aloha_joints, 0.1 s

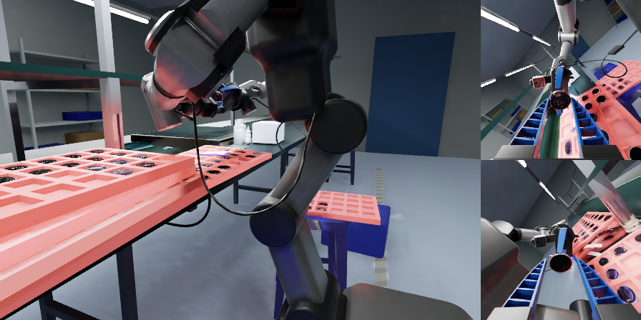R joints -17 -61 43 -101 21 -59 18, 242 -40 243, -3 100 4, 67 5 -74, 59. L joints -16 53 -42 -109 -32 -46 64, 242 -20 243, -3 -100 4, -75 0 -67, 43. Camera -201 862 245, 36 -91 -21, -93 -37 0
[-0.273, 0.926, -0.731, -1.895, -0.551, -0.802, 1.117, 0.42, -0.302, -1.070, 0.751, -1.767, 0.374, -1.022, 0.308, 0.58]

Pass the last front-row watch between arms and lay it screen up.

[-0.272, 0.927, -0.731, -1.898, -0.551, -0.801, 1.117, 0.31, -0.301, -1.070, 0.750, -1.768, 0.374, -1.022, 0.308, 0.56]
